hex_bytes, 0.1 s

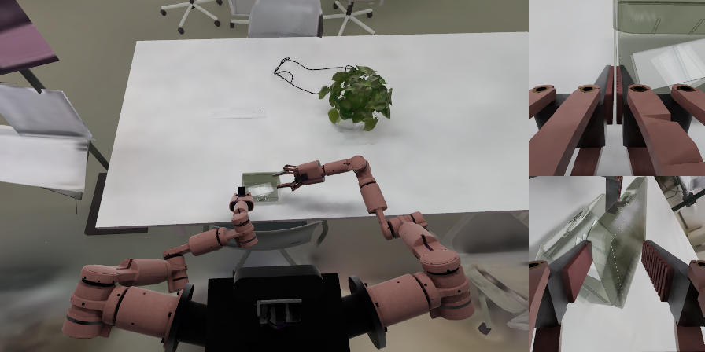R 64 1125 621, -86 51 5, -37 -69 62, 45. L -81 1184 589, -3 76 65, 100 0 5, 2. Camera 1236, 1 87 50, 100 -1 0

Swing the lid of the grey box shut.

8127F58028087FD7C475C8078007F7800800800C12
